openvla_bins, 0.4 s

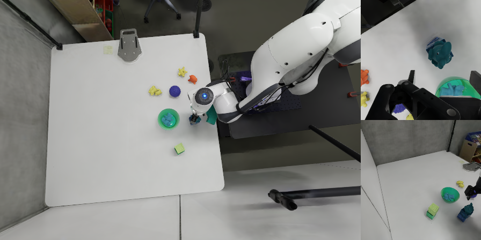R 96 -43 929, 2 14 99, -39 91 -12, 88. Camera 1131, 0 -15 -99

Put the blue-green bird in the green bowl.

129 129 130 129 127 130 255
